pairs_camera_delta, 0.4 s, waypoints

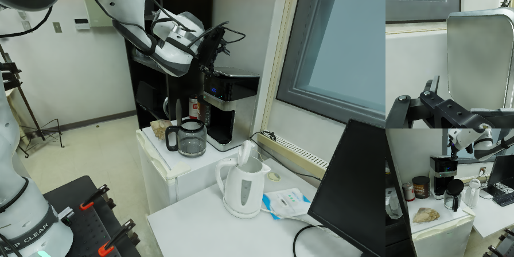R 134 -275 816, 73 21 65, -44 88 21, 88. Camera 576, 0 -87 -50

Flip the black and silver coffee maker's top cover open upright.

position x=+1 y=-3 z=-3 rotation rx=-0.3 ry=-0.4 rz=-0.6 grip=-1
